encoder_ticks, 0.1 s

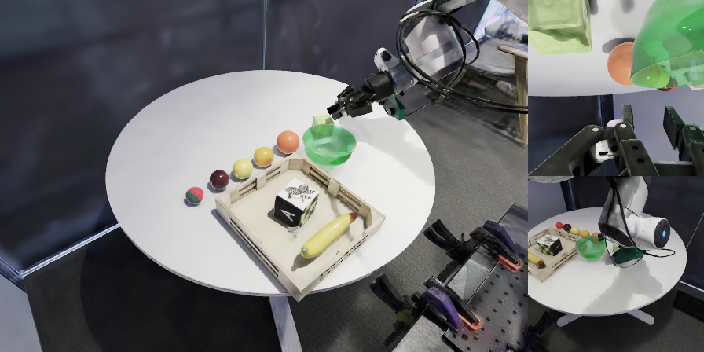R joints -54 57 33 -93 44 126 -121, 669 -124 128, 37 79 -49, -88 47 10, 34. Camera 225 498 612, 54 -44 -71, -62 -78 1
1433,2691,2422,994,2549,3478,668,34

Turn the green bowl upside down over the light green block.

1474,2743,2420,1031,2551,3519,667,34
